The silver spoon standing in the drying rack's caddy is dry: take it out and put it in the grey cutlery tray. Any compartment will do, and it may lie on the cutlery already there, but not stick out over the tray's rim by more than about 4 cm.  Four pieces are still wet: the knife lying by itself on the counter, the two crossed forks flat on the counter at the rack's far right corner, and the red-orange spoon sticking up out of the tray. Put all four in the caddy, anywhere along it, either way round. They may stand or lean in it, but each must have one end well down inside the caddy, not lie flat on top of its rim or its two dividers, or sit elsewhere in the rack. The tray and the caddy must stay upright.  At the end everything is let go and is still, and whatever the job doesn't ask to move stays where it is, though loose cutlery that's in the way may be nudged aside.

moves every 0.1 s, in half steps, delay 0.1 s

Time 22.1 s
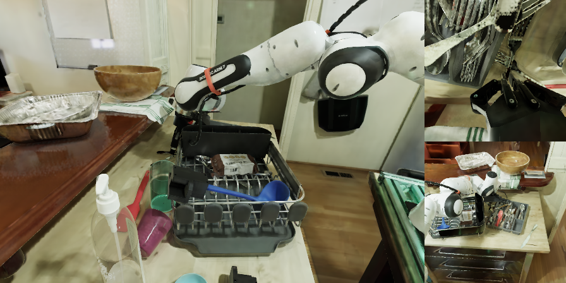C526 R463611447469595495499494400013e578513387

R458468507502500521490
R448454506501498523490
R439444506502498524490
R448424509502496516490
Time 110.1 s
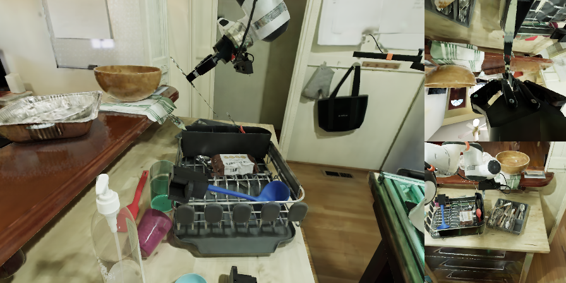C526 R482535432423560478519488402012e617454378

R506484462498492511490
R506484464498492511490
R506484470499494510490
R506482470499494510490
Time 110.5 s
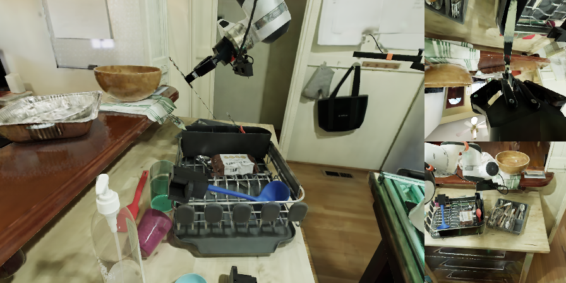C526 R481535428422558476521488403012e618453377

R505482472499494510490
R505482474497494509490
R505482480499494507490
R508482486499496507490
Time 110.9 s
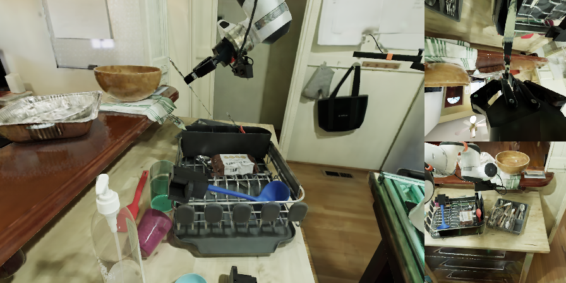C526 R481535425422557475522488403012e618453376

R508482488499496507490
R507482490499496507490
R507482490499496507490
R507482490499496507490
R507484493500496506490
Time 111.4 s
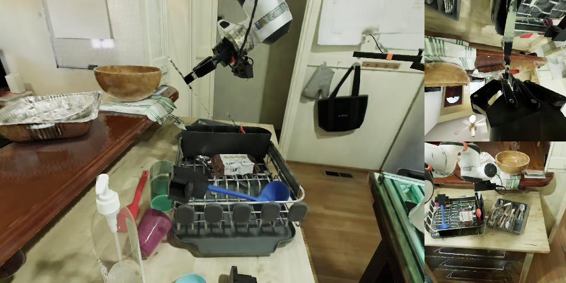C526 R481535424421556474523488404012e618453376

R507490496
R504494498
hold
hold
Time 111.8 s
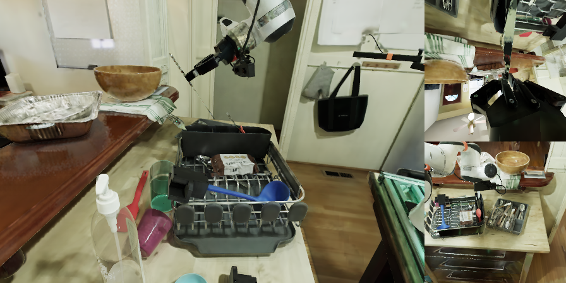C526 R482533424421554473525488404012e620452375

R497504500
hold
hold
R497502503
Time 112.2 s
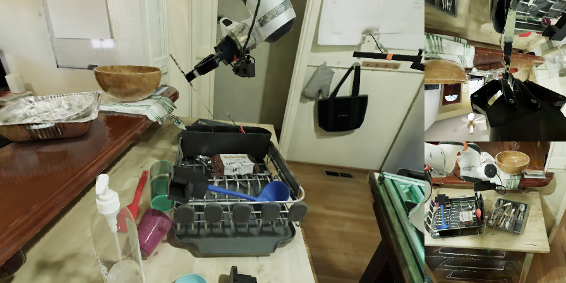C526 R482533423421554473525488404012e620452375

R497502503
R497502503
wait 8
R509526503499502499490
R519550504
R534574505
R544588506
R535568503
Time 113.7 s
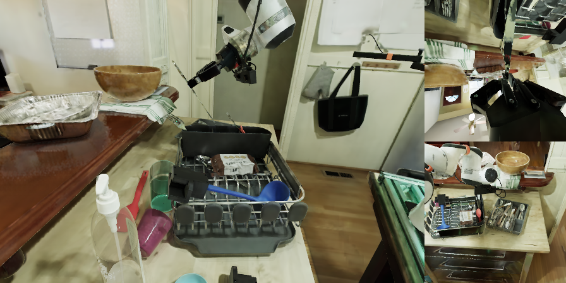C526 R484540424421554472525487404012e619453377

R538564500
R540564499
R532550498
R534552499
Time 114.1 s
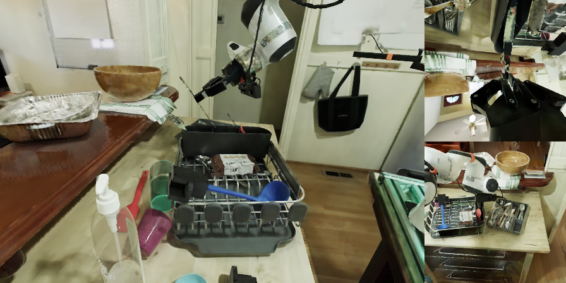C526 R489550425421554473524487404012e618454379

R534552499
R534552499
R535552497
R527534498
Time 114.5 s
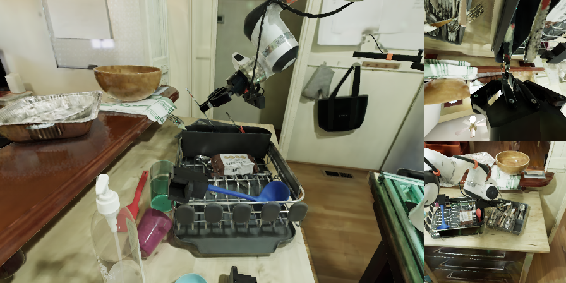C526 R493559425421555473524487404012e617455380

R517518497
R510502495499498501528
R507496496499498501528
R507496496499498501527
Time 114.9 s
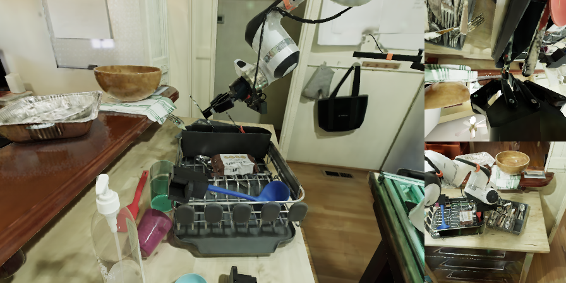C526 R495562425421555473524487404017e617455381

R506496497500498500518
R507496498500500500509
R507498498
R506498497
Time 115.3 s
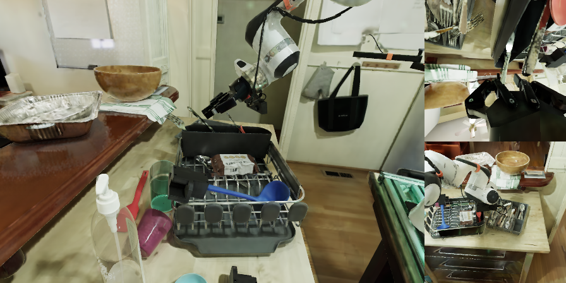C526 R495562425421554473524487404040e617455381

R506498497
R504498496
R504496496
R501496496
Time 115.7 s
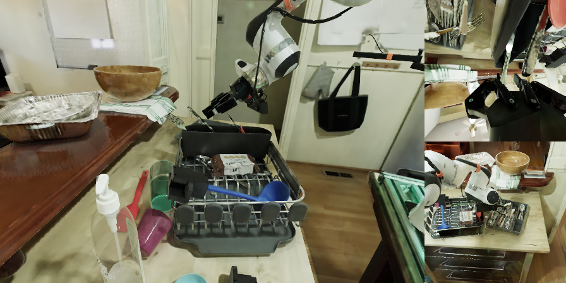C526 R496562425421554473524487404040e617455381

R501498496
R517482502
R533466509
R551444515
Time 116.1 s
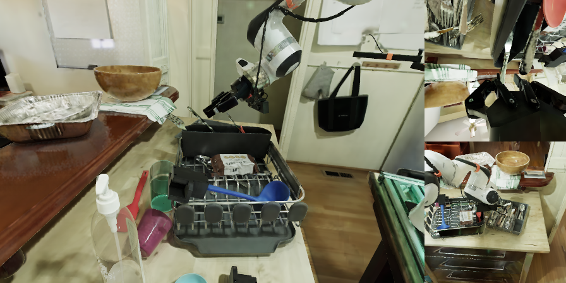C526 R497561425420554473524487404040e619454380

R566428518
R575412513
R581404507
R575412502497498494500
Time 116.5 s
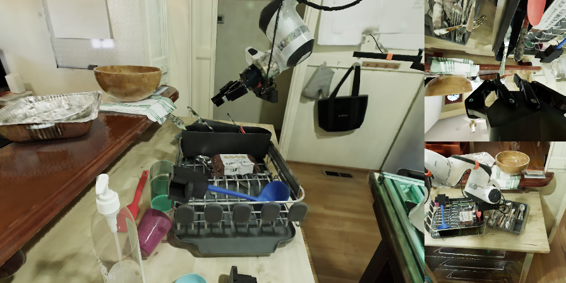C526 R504550428419553474524489404040e625450376

R569422499497498494500
R547454497497500494500
R530480498496500493500
R516502498496500493500
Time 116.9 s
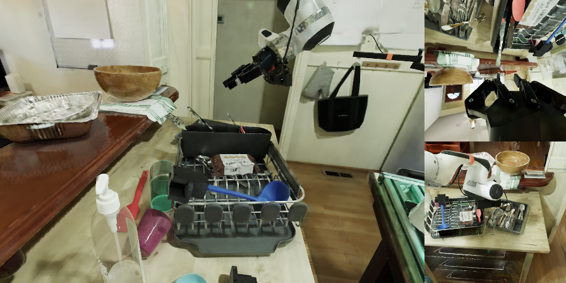C526 R513538429419552473525489404040e634445369

R508512500497500492500
R504512504498500493500
R503510506498500493500
R502506507
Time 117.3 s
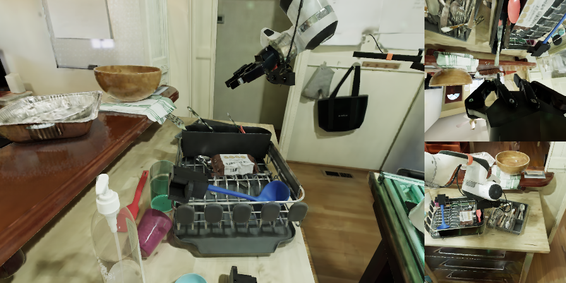C526 R514538428420553473525488404040e636445368

R499504507
R495500506
R492500503
R492498503
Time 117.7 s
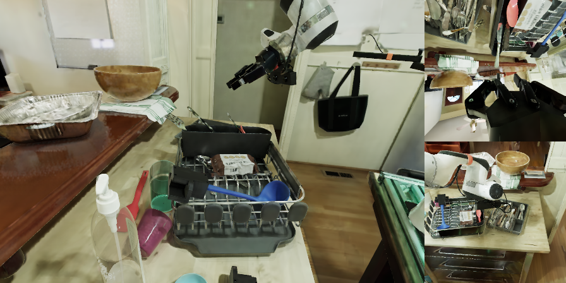C526 R515539428421555473524487404040e636445368

R493500504
R495500506
R496502504
R496504504
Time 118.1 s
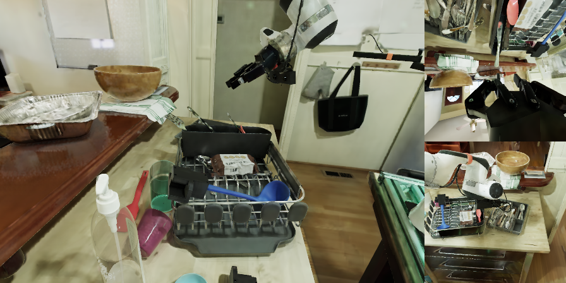C526 R515538428421554473524487404040e636445368

R497504503
R499504501
hold
hold
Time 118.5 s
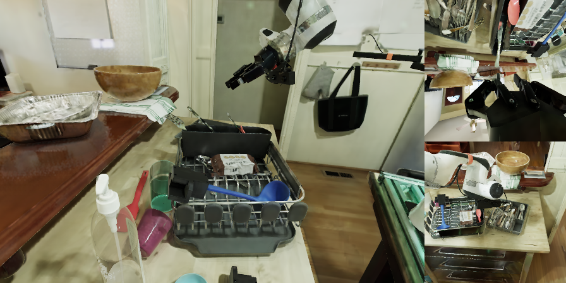C526 R514539428421555473524487404040e635445369

hold
hold
hold
hold
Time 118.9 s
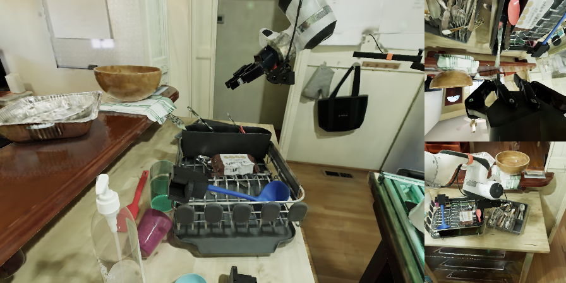C526 R514539428421555472524487404040e635445369

hold
hold
hold
hold
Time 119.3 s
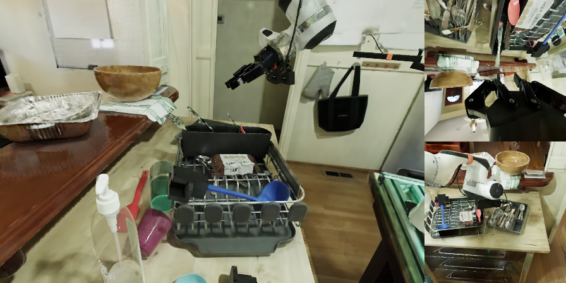C526 R514539428421555473524487404040e635445369

hold
hold
hold
hold
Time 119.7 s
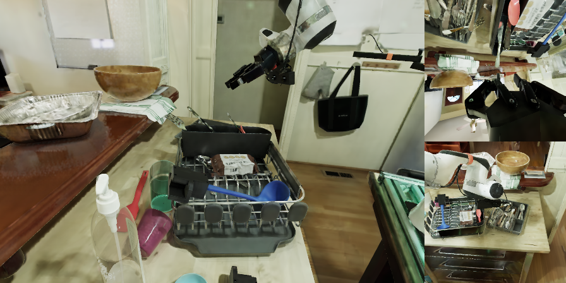C526 R514539428421555473524487404040e635445369

done
